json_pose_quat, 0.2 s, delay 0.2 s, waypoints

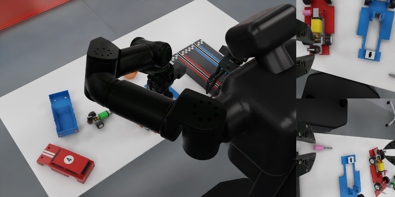R 327 -179 33, -1 68 -74, 100 1 0, 21. L 341 81 60, 3 1 -100, -97 -25 -4, 25. Camera -280 566 1170, 51 -36 -78, -59 -81 -1
{"right": {"position": [0.327, -0.179, 0.033], "rotation": [0.259, -0.655, -0.662, -0.254], "gripper": 0.021}, "left": {"position": [0.341, 0.081, 0.060], "rotation": [0.014, -0.791, 0.612, -0.011], "gripper": 0.025}}

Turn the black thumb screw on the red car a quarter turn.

{"right": {"position": [0.328, -0.179, 0.033], "rotation": [0.261, -0.654, -0.662, -0.256], "gripper": 0.022}, "left": {"position": [0.339, 0.083, 0.056], "rotation": [0.009, -0.791, 0.612, -0.010], "gripper": 0.000}}
